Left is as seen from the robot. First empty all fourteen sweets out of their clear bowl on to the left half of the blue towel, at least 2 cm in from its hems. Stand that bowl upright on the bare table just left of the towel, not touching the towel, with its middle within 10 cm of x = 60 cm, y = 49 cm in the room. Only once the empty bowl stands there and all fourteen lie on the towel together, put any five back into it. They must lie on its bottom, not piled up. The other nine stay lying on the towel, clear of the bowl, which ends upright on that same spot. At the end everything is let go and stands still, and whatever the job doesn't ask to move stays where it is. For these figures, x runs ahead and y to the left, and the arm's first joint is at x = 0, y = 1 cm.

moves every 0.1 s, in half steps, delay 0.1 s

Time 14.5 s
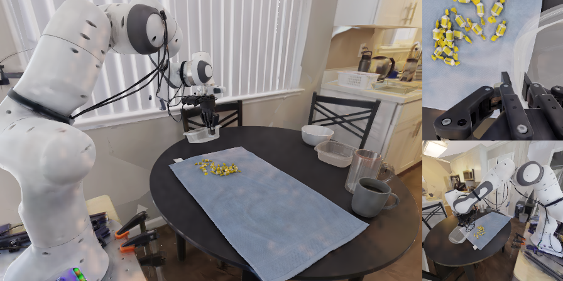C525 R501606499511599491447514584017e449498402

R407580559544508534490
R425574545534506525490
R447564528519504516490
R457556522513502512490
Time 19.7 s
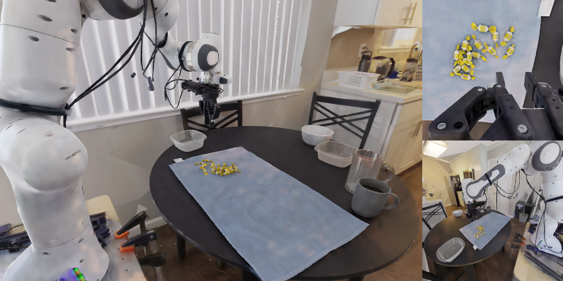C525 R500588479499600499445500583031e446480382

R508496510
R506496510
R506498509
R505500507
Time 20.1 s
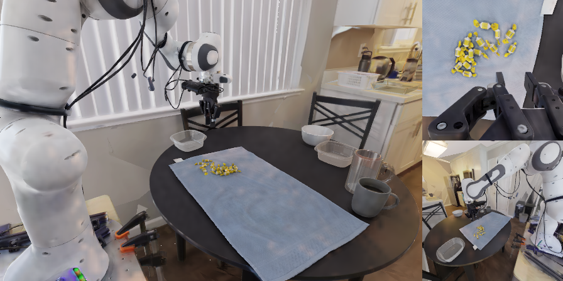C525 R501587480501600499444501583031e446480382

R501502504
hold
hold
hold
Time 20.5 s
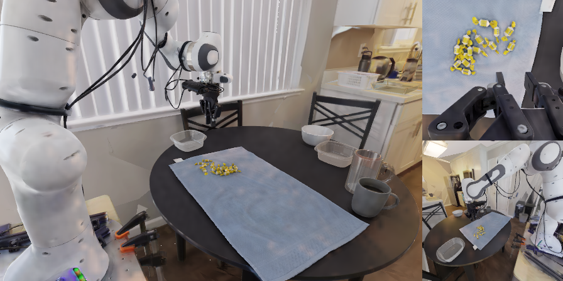C525 R502587480501600500444500583031e446480382

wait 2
R506524489
R515544479
R526574464
R537596453498502501500
R543612446
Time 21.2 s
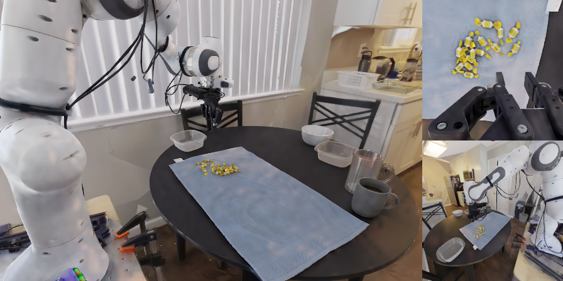C525 R503593477501600500445500583031e447480382

R545620445
R546618447
R544614448500500500500
R537594457
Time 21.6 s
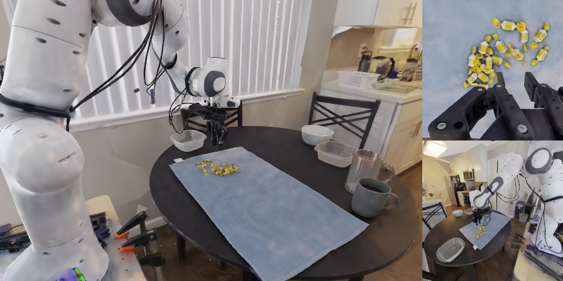C525 R509610469501600500446500584031e452483384

R532576466
R520546481
R514522492
R511508500
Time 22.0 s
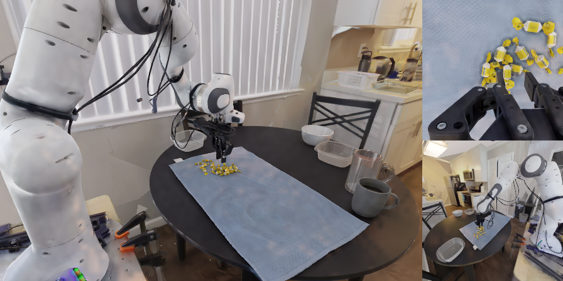C525 R512621463500600500447500585031e456487385

R509500501
R509500501
R507500501
R507500501
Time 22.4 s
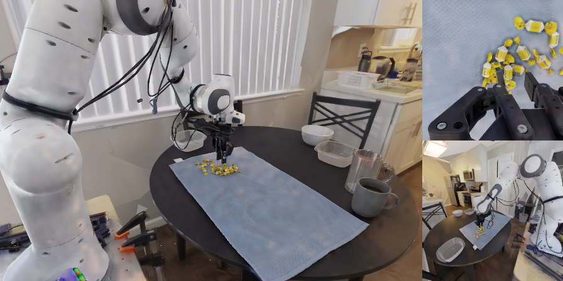C525 R513621463500600500446500584031e457487386

R504500505
R502500506
R500500506
R500502504
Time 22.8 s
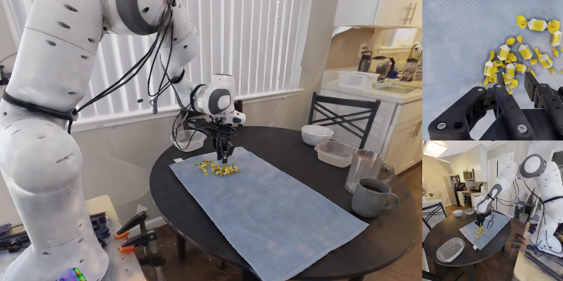C525 R513621463501600500446500584031e457487386

hold
hold
hold
hold
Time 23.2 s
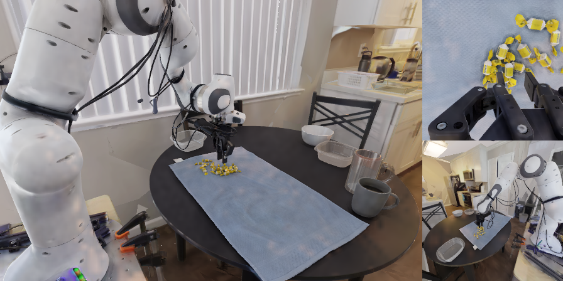C525 R513621463501600500445501584031e456487386

hold
hold
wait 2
R499518498501500502493
R499536496501500502493
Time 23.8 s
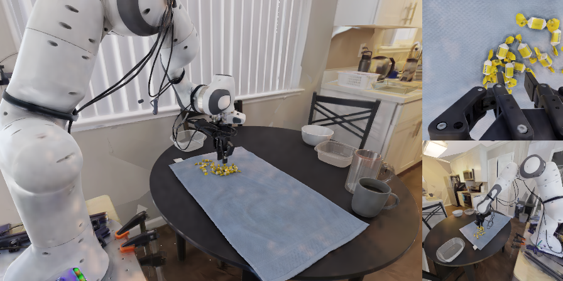C525 R514622463501600500445501584029e457488386

R499548496
R501552497
R503544501
R505534502
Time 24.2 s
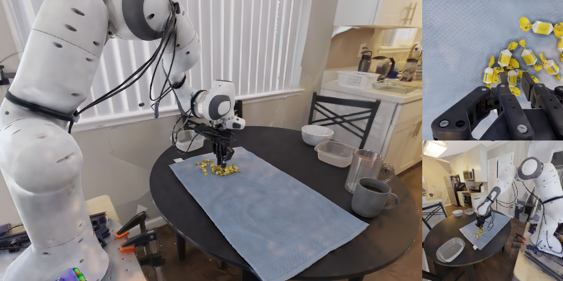C525 R513628462500600499446501584023e459490388

R506520504
R506508504
R506502504
R504500505
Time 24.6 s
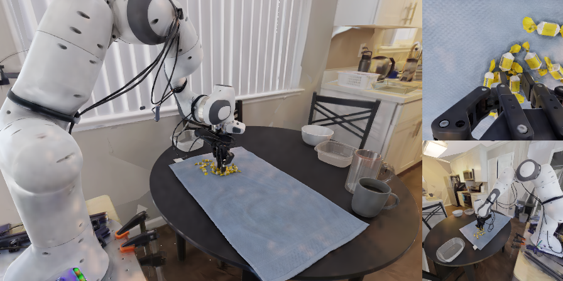C525 R513631462499600499446500584023e460491389

R503502503
R503502503
hold
hold
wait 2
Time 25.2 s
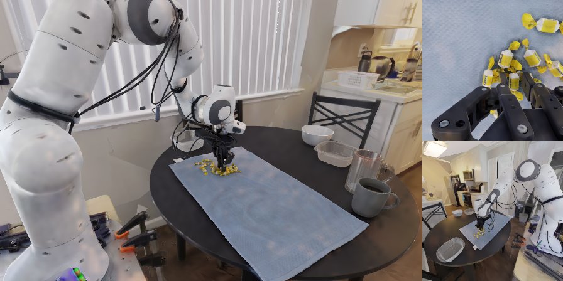C525 R514631463500600500446500584023e460492389

R499500498500500500476
R499500498500500500476
R499500496500500500480
R499500496500500500489
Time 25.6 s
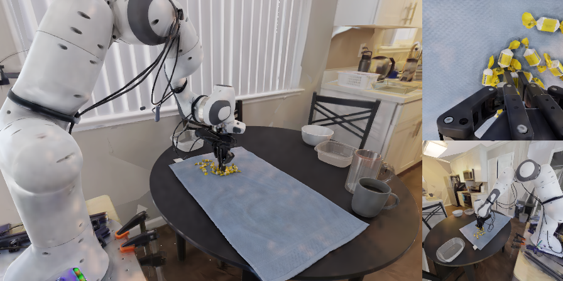C525 R514631463500600500445500584010e460492389

R499500496500500500490
R499500496500500500490
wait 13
R497474497
R496450500
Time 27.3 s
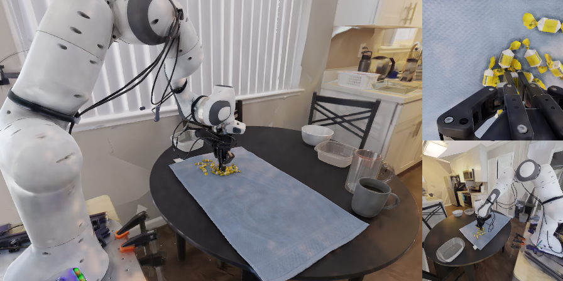C525 R514631463500600501446500584010e460491389

R462438498498512501490
R429432496498524501490
R385446492498540501490
R352464490497552503490
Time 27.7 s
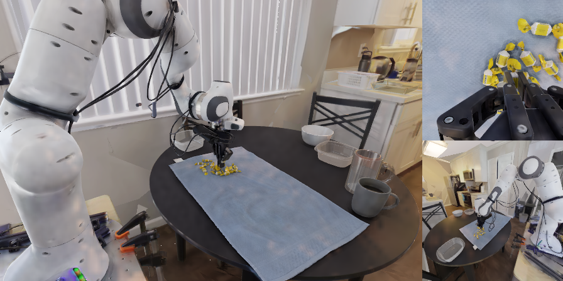C525 R511626462501600501449500586010e456488387

R340478489499556503490
R345484491501558502490
R383504493502550499490
R417522497504540499490
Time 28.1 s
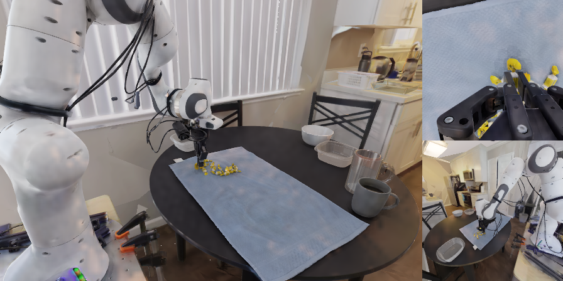C525 R488625460500600498470502595010e447482385

R458536502504528499490
R485546506504520499490
R499542513504514499490
R504536520502510499490
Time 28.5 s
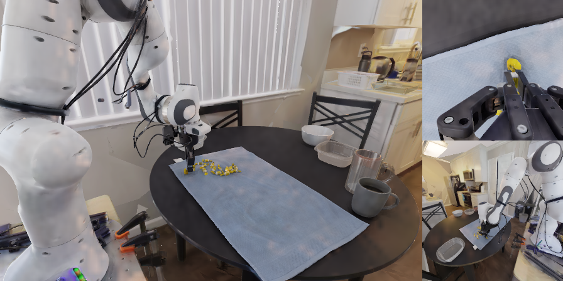C525 R480630457500600499480501598010e444481385

R503524523502510499490
R503518525502508499490
R503518525502508499490
R503516523502508499490
R501516523502508499490
R501516523502508499490
R501516523502508499490
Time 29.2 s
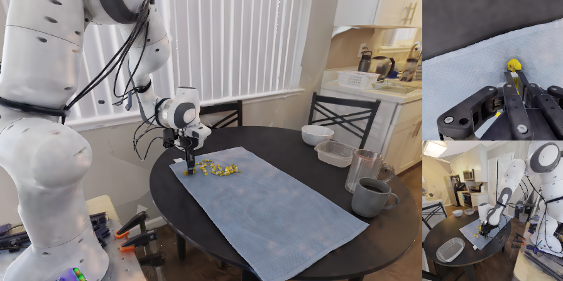C525 R480631457500600499481501598010e445482386

R501516523502508499490
R503516523500506500490
R502516521500506500490
R502516521
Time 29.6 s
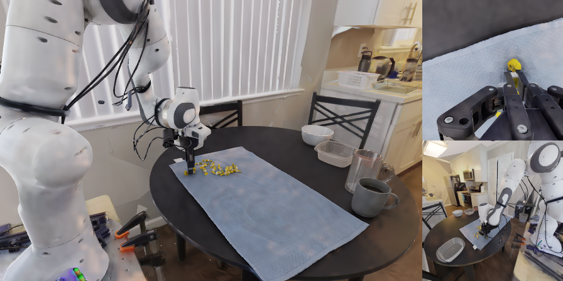C525 R480632457501600499482501598010e445482387

R500508511501506502521
R500502500501506502521
R500500500501506502520
R501496502503506501511
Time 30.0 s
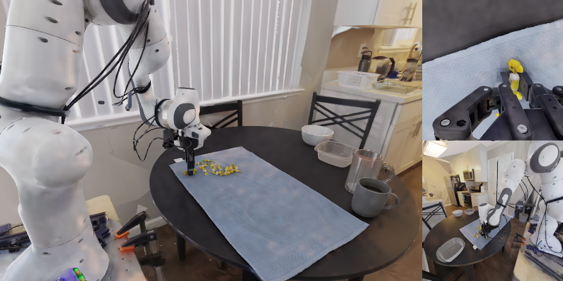C525 R480632456501600499482501598024e445482387

R497468514503506501500
R494442522503506501500
R474440554502510499500
R452442580500516500500
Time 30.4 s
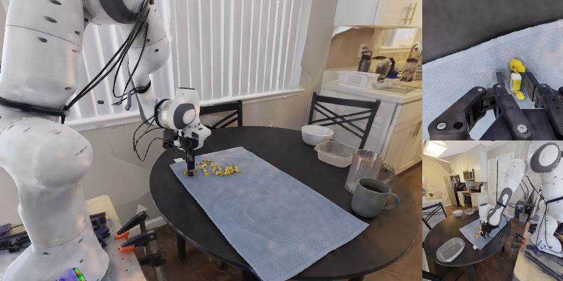C525 R481631457501600500483500599031e444482387

R438466592499518503500
R435490595497518503500
R455518572497514503500
R476544548495512504500
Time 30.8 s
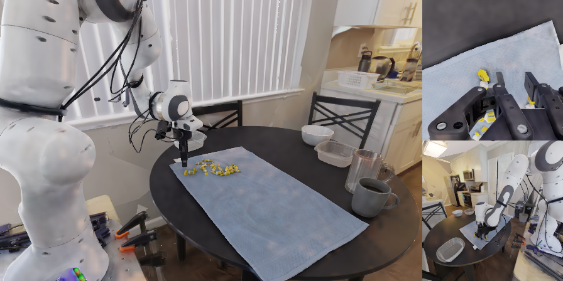C525 R473627467502600502488498599031e441482388

R493540531495508504500
R503526525496508501500
R506508526498506501500
R507496527
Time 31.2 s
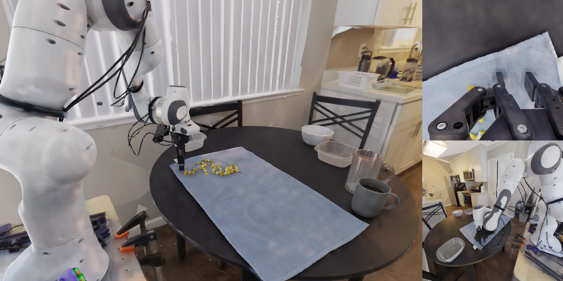C525 R470633469500600499491501600031e442485392

R506492526
R505492524
R503494518
R499498509
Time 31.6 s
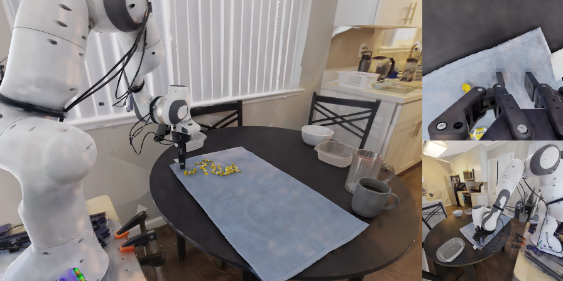C525 R471632471501600501492499600031e442486393

hold
hold
hold
hold
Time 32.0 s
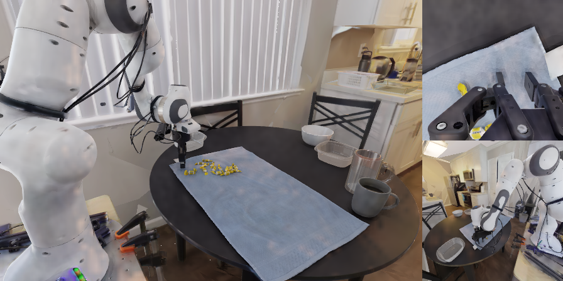C525 R471632472501600500493500600031e442486394

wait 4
R498504501
R498510501
R500514500
R500516500
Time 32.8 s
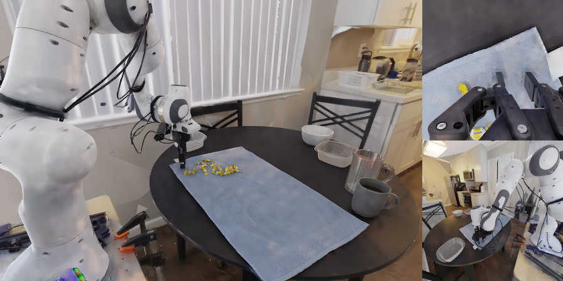C525 R471632472501600499493501600031e442486394

R501516502
R501514504
R498512505
R493512505
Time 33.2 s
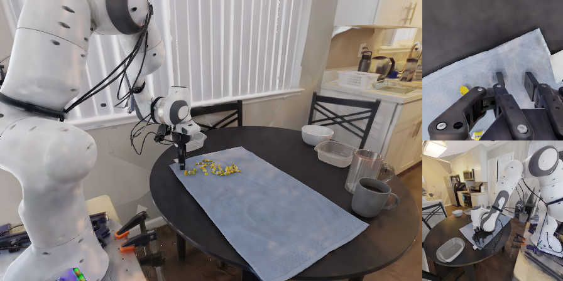C525 R471634471500600498493502600031e442487395

R485512506504498499500
R477512507
R468512506504496499500
R464512506504494499500
R471514503
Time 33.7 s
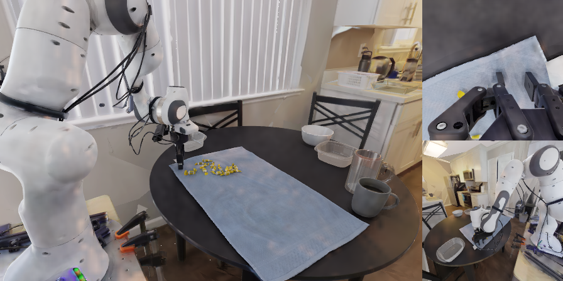C525 R467634473500600498491502600031e441487395

R472514500
R475514497
R474516495504496499500
R478516494
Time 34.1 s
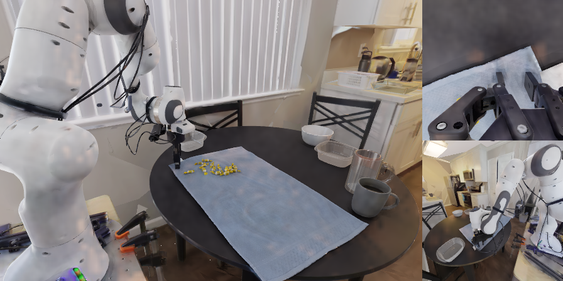C525 R465634474500600498490502599031e440487396

R475516493
R474516493
R477516492
R477514492
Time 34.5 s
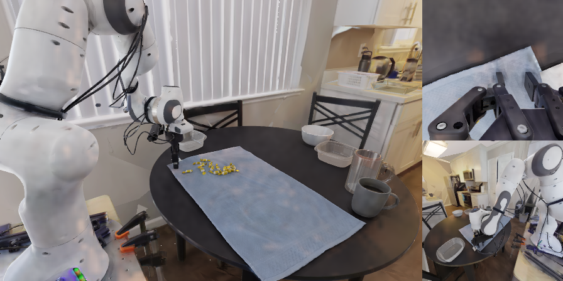C525 R463634474500600498489502599031e439487396

R479514491504496500500
R483514490
R485514489
R485514489
R485512489
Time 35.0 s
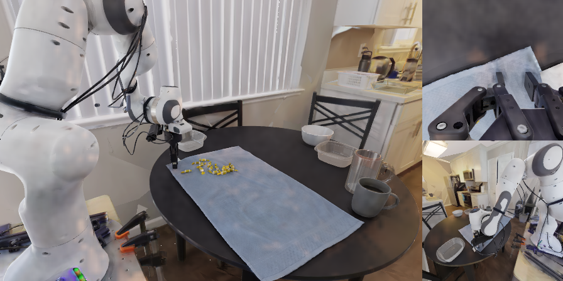C525 R462634474500600498489502599031e439487396

R500500500500500500500
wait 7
R496500500
R491500499
R484498498500498500500
R476498499500496500500
R471498497
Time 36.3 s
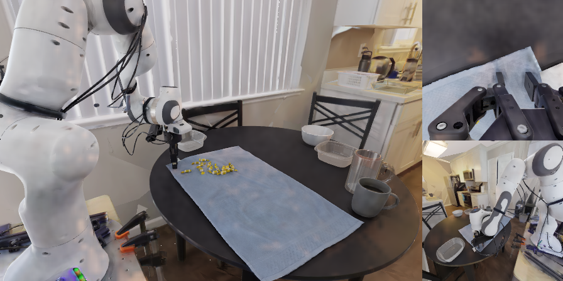C525 R461634475500600499489501599031e438487396

R468498496500494500500
R471498492
R472498490
R471498488500496500500
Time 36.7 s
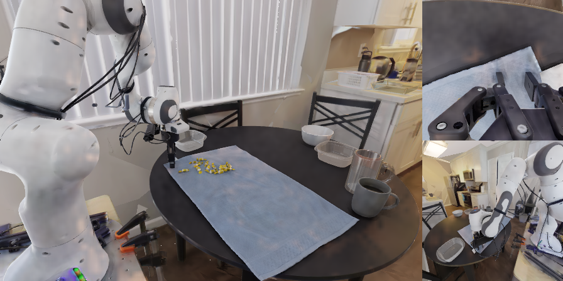C525 R458634475500600499487501599031e438487396

R475498486
R479500485
R481500486
R486500486
